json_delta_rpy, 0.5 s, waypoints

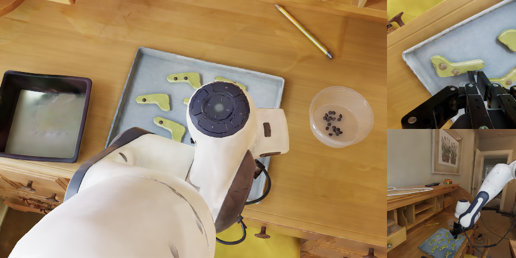R 590 -64 30, 16 -12 -98, 58 82 0, 6. Camera 323 -14 843, 36 3 -93, 8 -100 0

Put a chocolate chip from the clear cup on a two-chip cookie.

{"arm": {"position": {"x": -2.8, "y": 1.1, "z": 3.3}, "rotation": {"roll": 0.3, "pitch": 0.0, "yaw": 0.1}, "grip": 0.00}}
